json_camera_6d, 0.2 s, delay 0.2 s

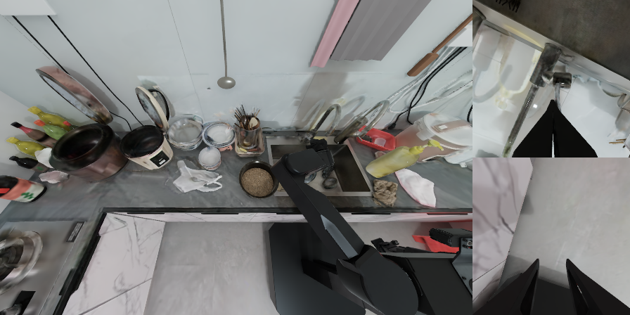R 1113 696 1058, 32 37 87, 34 82 -47, 43. L 459 -107 803, 12 -64 76, -90 26 36, 0. Base. Camera 756, -1 -50 -87
{"right": {"position": [1.113, 0.696, 1.058], "rotation": [0.884, -0.445, -0.140, 0.337, 0.817, -0.467], "gripper": 0.043}, "left": {"position": [0.459, -0.107, 0.803], "rotation": [0.427, 0.724, 0.541, -0.896, 0.260, 0.359], "gripper": 0.000}, "base": [0.000, 0.000, 0.000]}

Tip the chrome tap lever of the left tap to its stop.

{"right": {"position": [1.113, 0.696, 1.058], "rotation": [0.884, -0.445, -0.142, 0.336, 0.817, -0.468], "gripper": 0.044}, "left": {"position": [0.467, -0.065, 0.771], "rotation": [0.469, 0.736, 0.488, -0.873, 0.303, 0.382], "gripper": 0.023}, "base": [0.000, 0.000, 0.003]}
